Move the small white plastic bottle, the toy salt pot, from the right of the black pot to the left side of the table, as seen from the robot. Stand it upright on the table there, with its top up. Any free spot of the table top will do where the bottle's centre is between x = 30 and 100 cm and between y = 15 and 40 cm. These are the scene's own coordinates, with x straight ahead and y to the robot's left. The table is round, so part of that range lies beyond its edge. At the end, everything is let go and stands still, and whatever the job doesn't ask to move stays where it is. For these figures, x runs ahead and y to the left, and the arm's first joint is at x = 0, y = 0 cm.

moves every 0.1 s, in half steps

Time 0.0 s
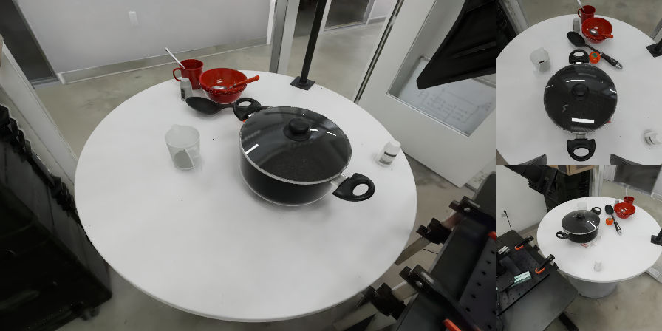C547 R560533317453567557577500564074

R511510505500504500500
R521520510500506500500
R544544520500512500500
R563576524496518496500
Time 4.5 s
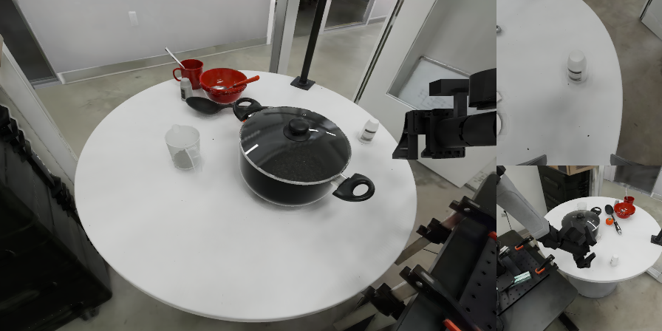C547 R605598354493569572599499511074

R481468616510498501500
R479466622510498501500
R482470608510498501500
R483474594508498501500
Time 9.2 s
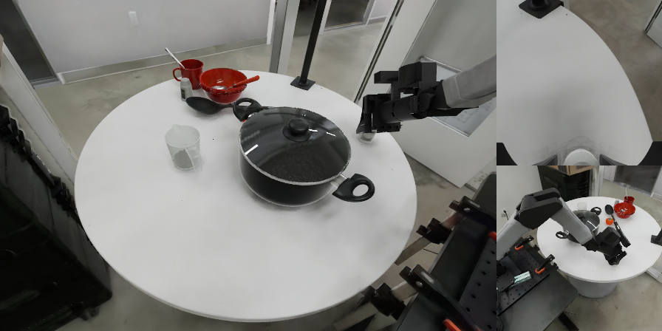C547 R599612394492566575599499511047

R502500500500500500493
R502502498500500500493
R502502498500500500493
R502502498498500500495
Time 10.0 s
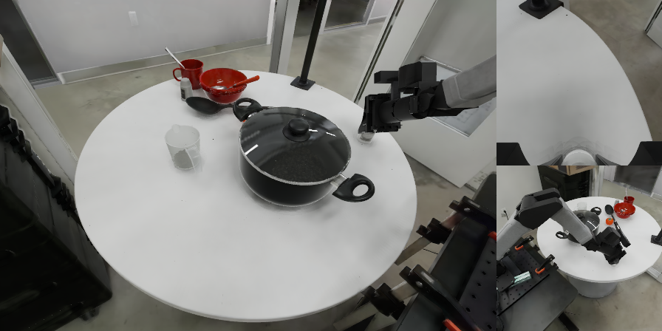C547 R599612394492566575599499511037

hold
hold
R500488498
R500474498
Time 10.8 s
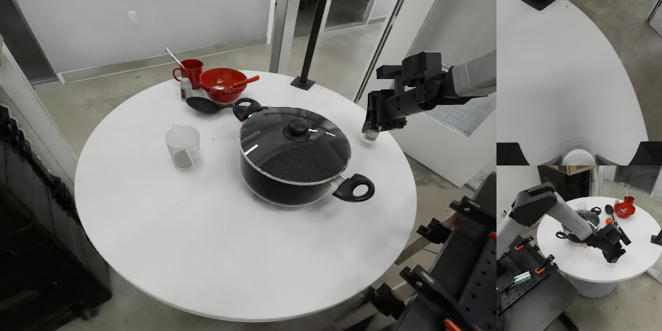C547 R599605390492571570599499512037

R431308476516472502500
R412316458514466503500
R393350434510464501500
R386380418508464499500
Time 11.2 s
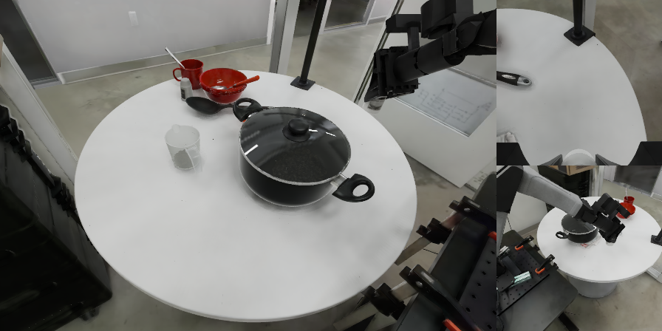C547 R586579385480567571596500527037

R383406407506466499500
R380418401504466500500
R380430399504468500500
R378438397506470499500
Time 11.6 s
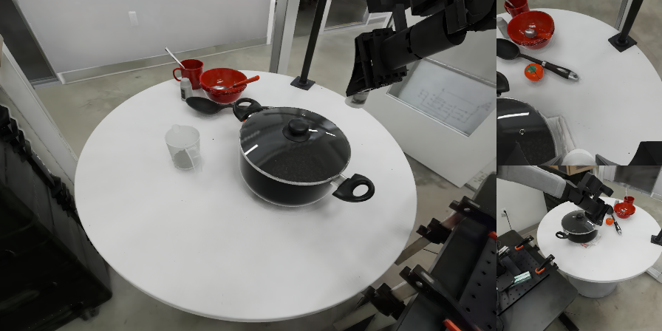C547 R564568370467568566589500545037

R378450395506470501500
R381462393506472501500
R385474392504476500500
R389482394504478500500
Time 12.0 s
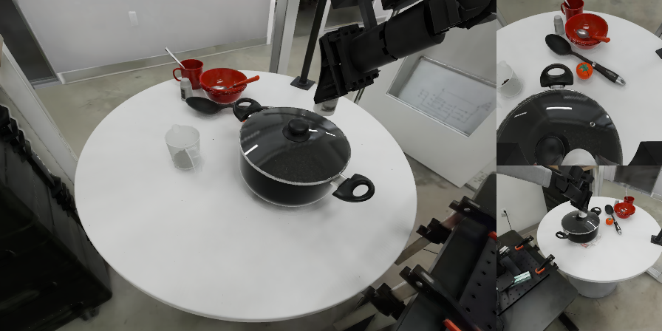C547 R544564355455567559580500560037

R390490396504478500500
R392498398504478502500
R392510400504480502500
R390522404504480500500
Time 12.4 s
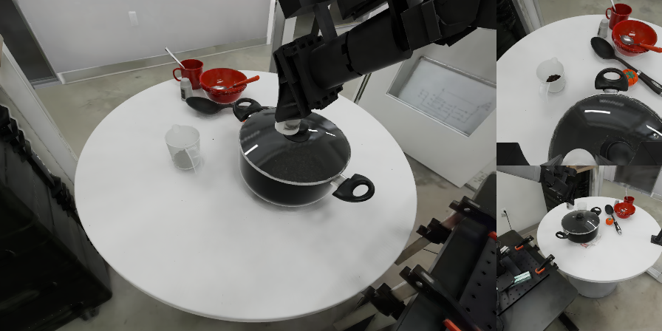C547 R520564336444565551568500574037

R391546406502480498500
R389558412500478498500
R388556420502478500500
R385550427504478504500
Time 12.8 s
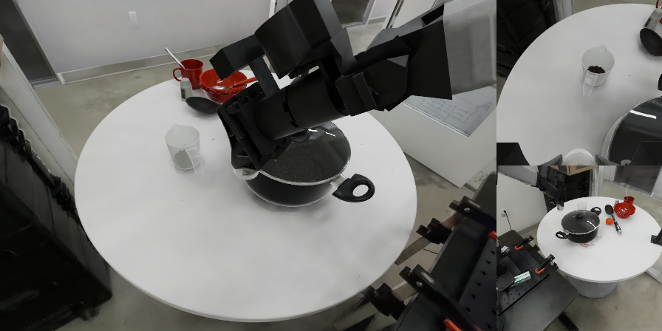C547 R501577319439568540555500583037

R389560430507478505500
R395574432505476506500
R416588440504478502500
R429594448502478502500
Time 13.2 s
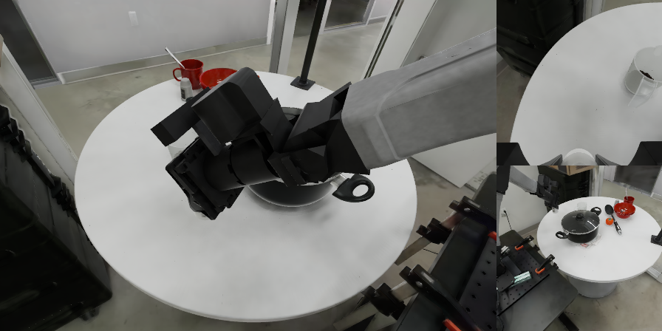C547 R485592308434567533545500590037

R446586463504480502500
R455578472504482504500
R468562483504488504500
R475550486504492504500
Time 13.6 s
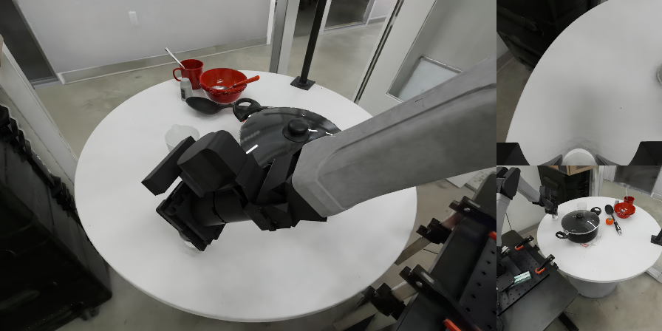C547 R481608304432568529539500592037

R481530492504494504500
R481514494504494504500
R482498496505494506500
R484494496505494506500
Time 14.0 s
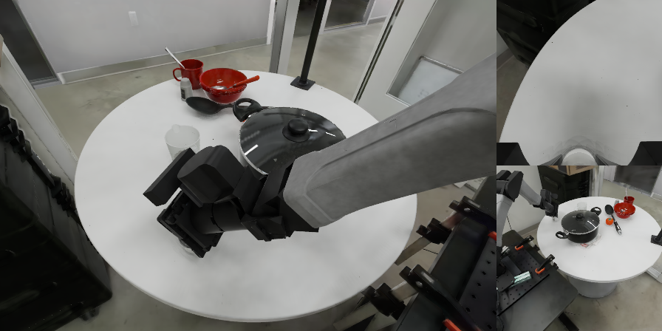C547 R480612304432567528538500592037

R487494495504494504500
R489494493504496502500
R489494495504496502500
R489494495504496504500
R489494495
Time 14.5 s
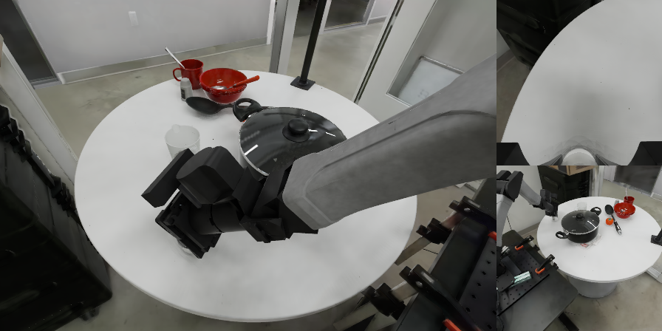C547 R479612303431566528537500593037

R494496497
hold
hold
R500498502500500500517
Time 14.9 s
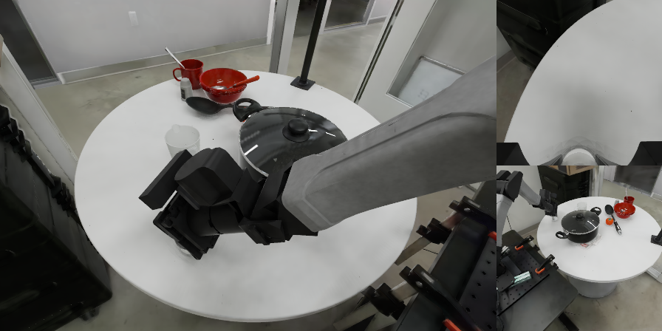C547 R478612303430566528536499593041

R500498502500500500517
R500498502500500500530
R500498502500500500518
R508490499500500500509
